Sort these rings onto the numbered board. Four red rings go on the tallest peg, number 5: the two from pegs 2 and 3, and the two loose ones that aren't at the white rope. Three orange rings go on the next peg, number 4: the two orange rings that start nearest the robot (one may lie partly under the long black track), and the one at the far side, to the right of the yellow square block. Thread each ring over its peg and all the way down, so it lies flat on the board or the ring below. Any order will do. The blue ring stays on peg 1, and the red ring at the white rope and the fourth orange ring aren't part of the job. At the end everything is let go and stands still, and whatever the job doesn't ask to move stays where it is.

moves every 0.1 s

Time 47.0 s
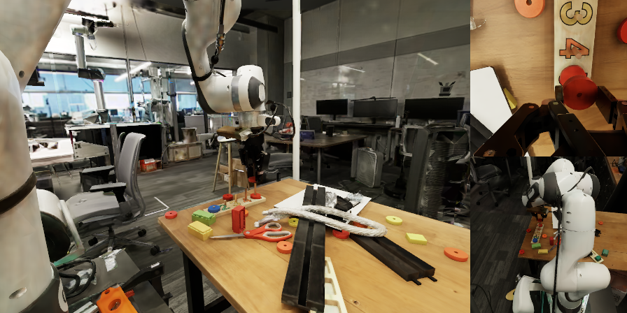C512 R515562437501600502444499583036e474437340

R503505503498498502490
R503504503498498502490
R503503503498498502490
R503503504498498502490
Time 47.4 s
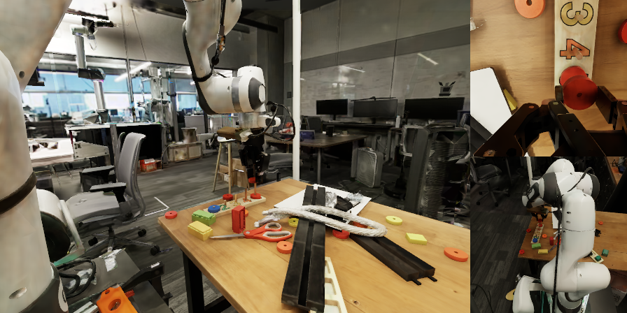C512 R515562437501600502444499583036e474437341

R503503504498498502490
R502503503499498502490
R501502503
hold
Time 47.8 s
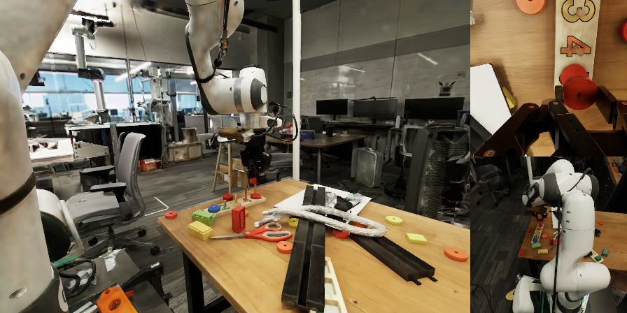C512 R516563438500600500443500582036e475439342

hold
R498499500
R498499500
R498499499
R497499499
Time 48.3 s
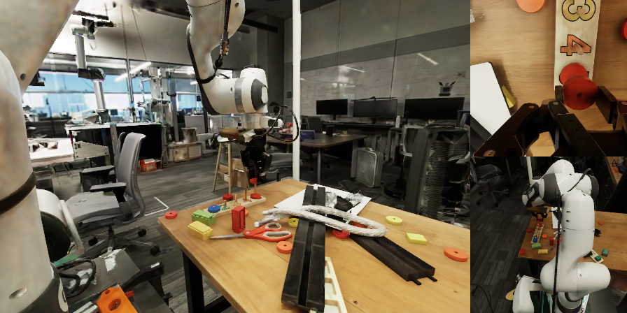C512 R516563438500600500442500582036e475439342

R498499499
R498499499
R498499499
R499499499
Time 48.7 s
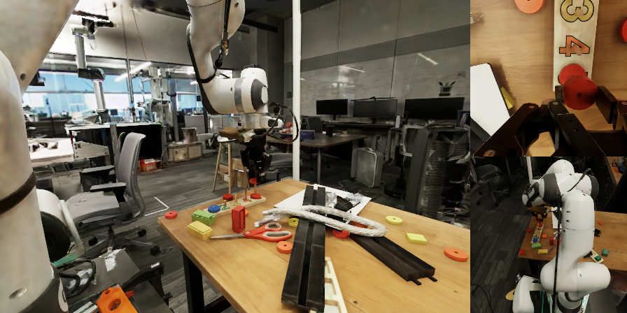C512 R516563438499600501443499582036e475439342

R499499499
hold
R499499498
R500499498
R500499498
R500499498
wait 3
R500500500
R500502501
R501502502
R501503503
R501503503
R501503503
R501503503
R501503503
R501503503
R501503503
R501503503
R501503503
R501502503
R502501503
R502500504
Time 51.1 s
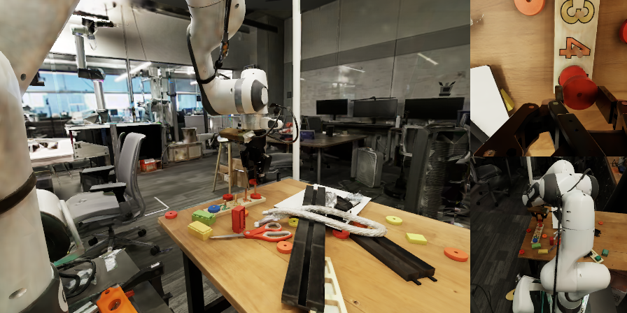C512 R516564438499600500443499582036e475439342

R502500504
R501500503
hold
hold
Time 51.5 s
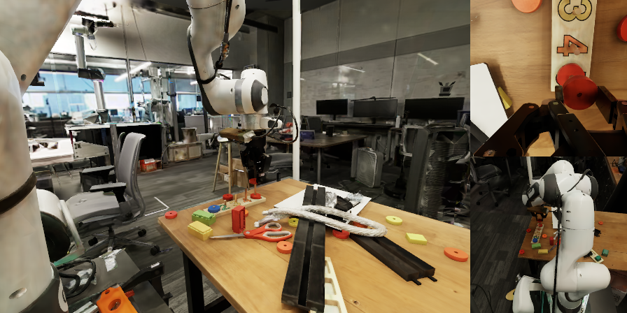C512 R516564439499600501442499582036e476440342

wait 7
R501500500
R501501500
R501502500
R501503500
R500505500
R500506501
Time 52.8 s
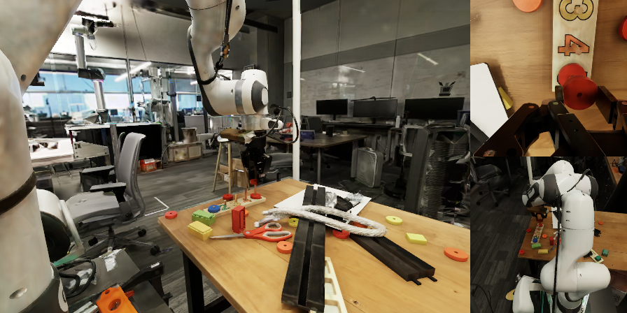C512 R516564439499600501443499582036e476440343

R501508501
R501510501
R501510501
R501510501
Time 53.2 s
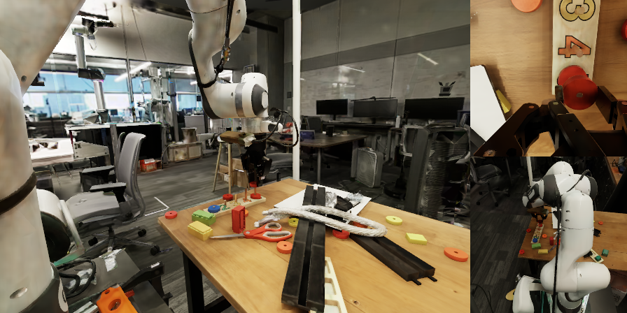C512 R516567439499600501442499582036e476441344

R501510501
R502510501
R502510501
R502510501
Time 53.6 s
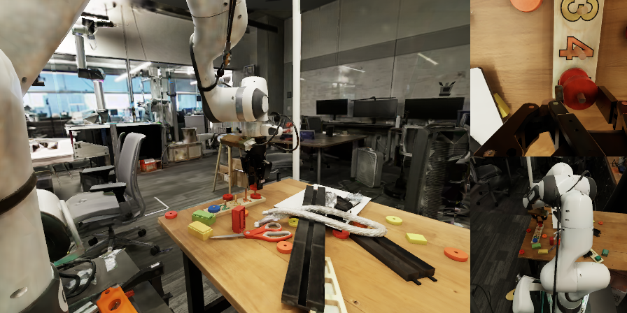C512 R516569439499600501442499582036e477442344

R501509501
R501510502
R501510502
R501510502
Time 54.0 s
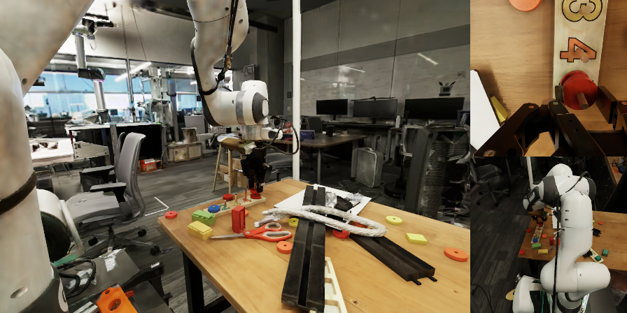C512 R516572439499600501442499581036e477443345

R501508501
R501507501
R501506501
R501505501
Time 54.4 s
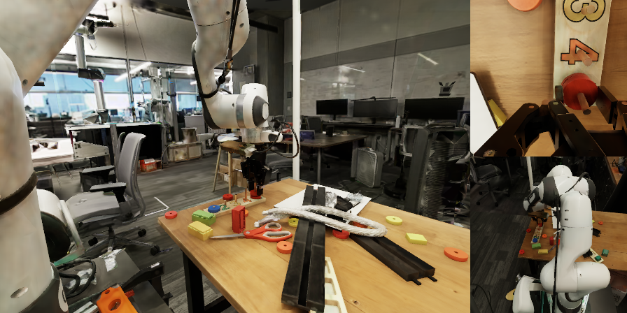C512 R516574439499600501442499581036e478444346

R501504501
R501502501
hold
hold
hold
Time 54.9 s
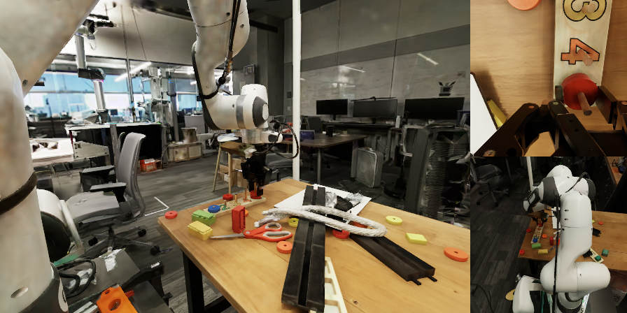C512 R516574439499600501442499581036e478445346

hold
hold
hold
hold
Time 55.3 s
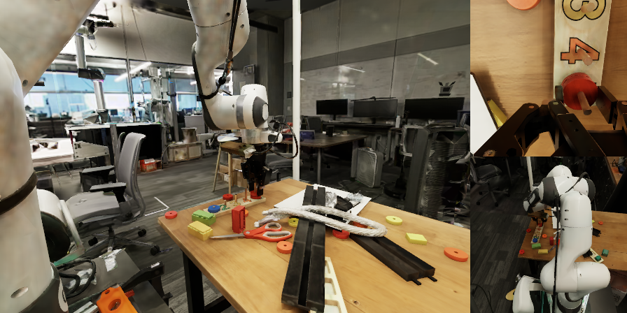C512 R516575439499600501443499582036e478445346

R500501500500500500520
R500501500500500500520
R500500500500500500520
R500500500500500500514
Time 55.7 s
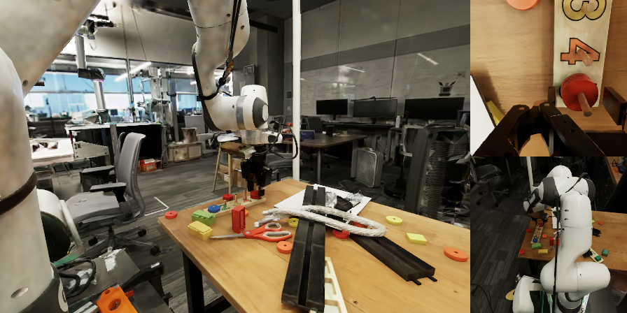C512 R516575439499600501443499582053e478445346

R500488500500500500506
R500477500
R490461502
R478447502499498500500
